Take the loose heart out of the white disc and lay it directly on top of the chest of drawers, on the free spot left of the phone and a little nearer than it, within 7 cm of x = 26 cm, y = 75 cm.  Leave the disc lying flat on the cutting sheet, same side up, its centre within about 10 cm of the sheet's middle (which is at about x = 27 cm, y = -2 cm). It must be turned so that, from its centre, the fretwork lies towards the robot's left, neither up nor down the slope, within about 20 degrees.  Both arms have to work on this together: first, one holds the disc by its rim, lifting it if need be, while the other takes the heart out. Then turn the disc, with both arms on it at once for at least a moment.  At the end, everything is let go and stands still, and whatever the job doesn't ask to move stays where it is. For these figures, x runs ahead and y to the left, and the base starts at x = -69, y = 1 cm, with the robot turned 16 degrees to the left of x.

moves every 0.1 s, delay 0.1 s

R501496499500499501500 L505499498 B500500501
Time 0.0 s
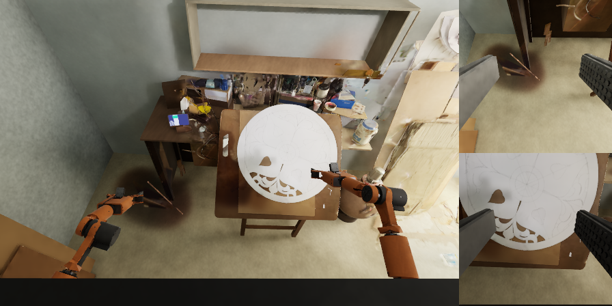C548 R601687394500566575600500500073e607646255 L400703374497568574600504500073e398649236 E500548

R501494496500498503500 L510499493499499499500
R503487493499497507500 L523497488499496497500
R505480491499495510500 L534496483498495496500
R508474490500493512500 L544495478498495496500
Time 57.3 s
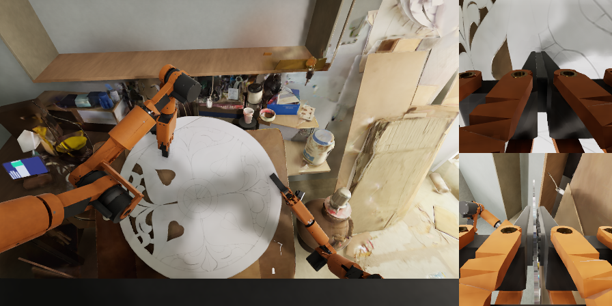C548 R541663368440451563500579562003e588641272 L444651385477597504517500598000e426599319 E500548

R504504498499502503498 L504498507
R501502498 L502499503
Re498505497 Le496498503
Re499505496 Le496499503
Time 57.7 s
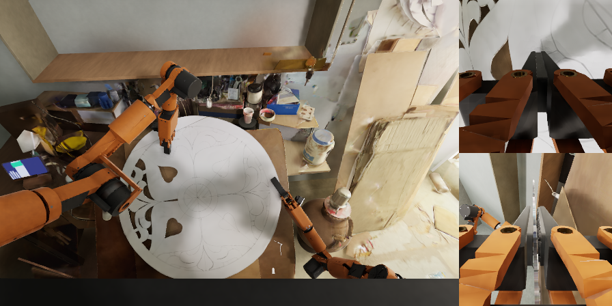C548 R543665366444450566499580560003e592639276 L445651387477597504518500598000e426595321 E500548

hold
hold
hold
hold
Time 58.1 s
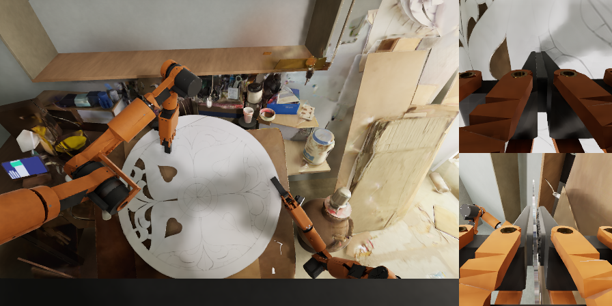C548 R543664366444449565499580561003e591640274 L445650387477597504518500598000e425594321 E500548

R499503502499502497514 L498498494500500500514
R499506504497504495506 L495495488500500500509
R497512505496509490514 L491493479499499500519
R498514508495511486509 L489491472500499500513
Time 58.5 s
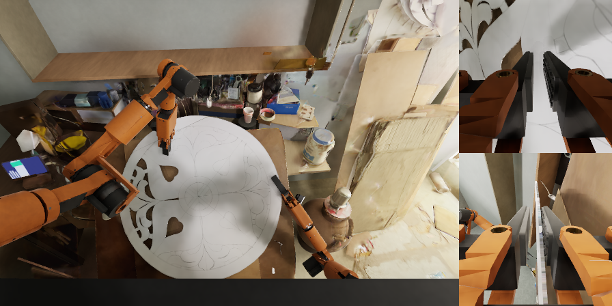C548 R543665368444454569504582558011e582642265 L444648384478597504518500598011e423597320 E500548

R498515506495512486517 L489489471500500500524e481517494
R497513506497512486512 L488490470499500500517e480514495
R497511506498512486513 L487490471500501500525
R498509505499512486508 L488489472500501500517
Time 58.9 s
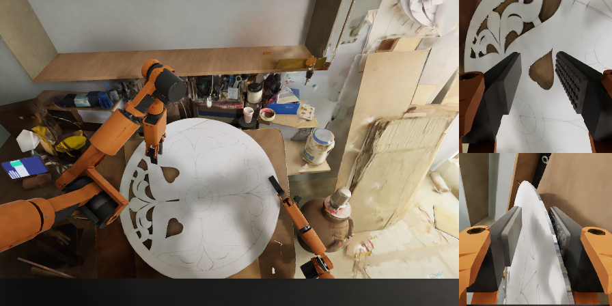C548 R542670372450469581528582549028e568643251 L439643372478597504517499599037e417604318 E500548

R498508504500512486511 L489490473500500500524
R498509504500512486508 L491491476500500500515
R500509503500512487510 L492493480500500500517
R501508503501511487507e490498487 L494495484500500500510
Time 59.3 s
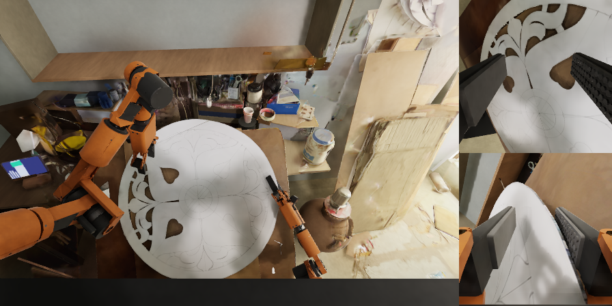C548 R542674374460478589552575542040e558641245 L435639360478597504518500598063e415609314 E500548

R506506502501508489508e499501489 L496497490500500500509e490500501
R512506500501506492505 L498498494500500500505e489498503
R514504499501504493507 L498499497
R517502499501503495505
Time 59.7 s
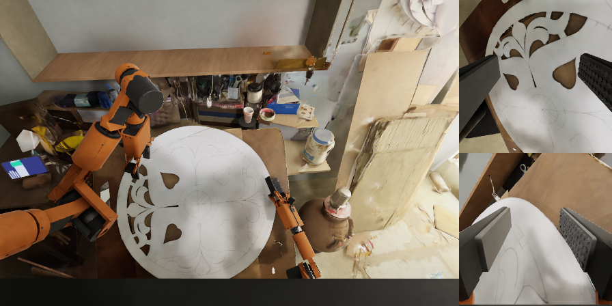C548 R544675375467481593565567537049e555640241 L433638356478597504517500599071e412610314 E500548

R520497496501502496508
R524494493501501497506e513507485
R526487483501501497511e513507471 Le491496503
R526480475500500498509 Le490495504
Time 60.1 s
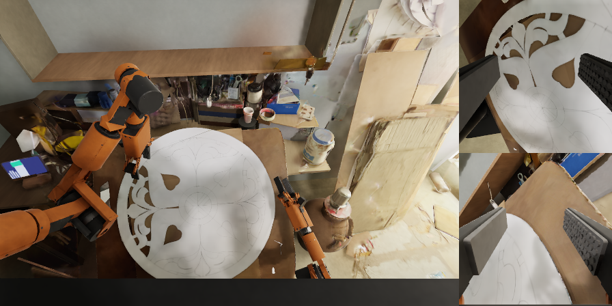C548 R553672372469481593567565536057e558642237 L433638356478597504517500599071e411610314 E500548

R524479473500500498513
R522479474500501497509
R515486482500501497508
R509494489e512502482
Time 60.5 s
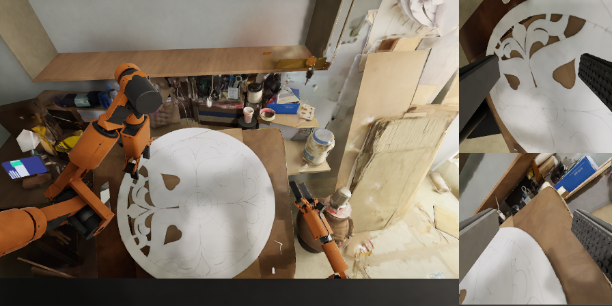C548 R563662362469481593567566536069e560642224 L433638356477597504517500598071e409609315 E500548

R503499495e512503488 Le492496503
R502502498 Le493496503
R501502500
hold
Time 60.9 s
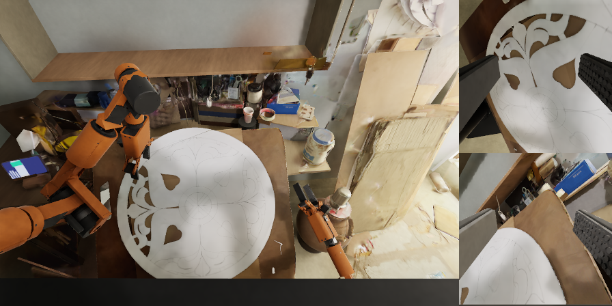C548 R565661360469481593567565535071e563642219 L433638356477597504517500599071e408608315 E500548

hold
hold
hold
hold
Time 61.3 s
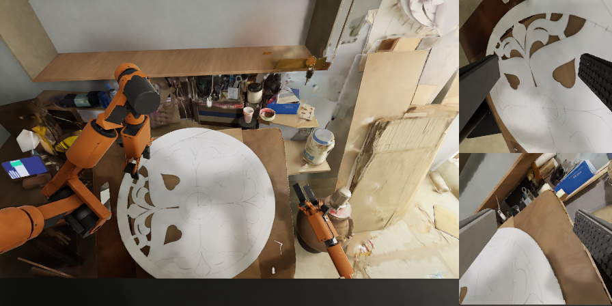C548 R565661360469481593568564536071e563642219 L433638356477597504517500599071e408608315 E500548

hold
hold
hold
hold
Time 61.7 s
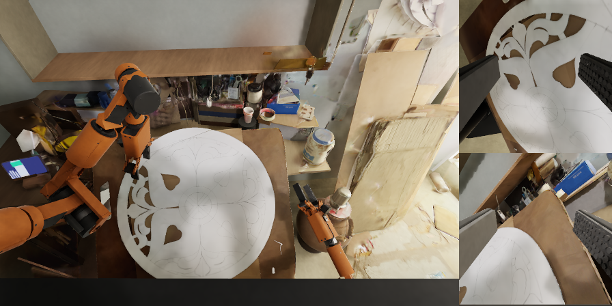C548 R565661360469481593568564536071e563642219 L433638356477597504517500599071e408608315 E500548

hold
hold
hold
hold
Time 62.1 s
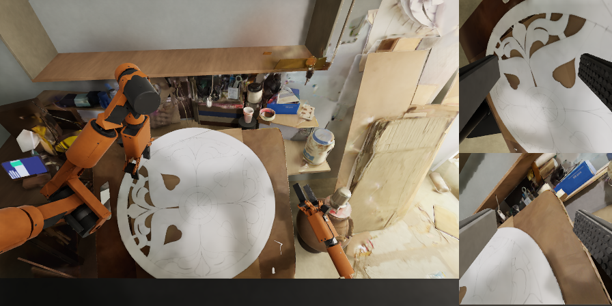C548 R565661360469481593568564536071e563642219 L433638356477597504517500599071e408608316 E500548

done
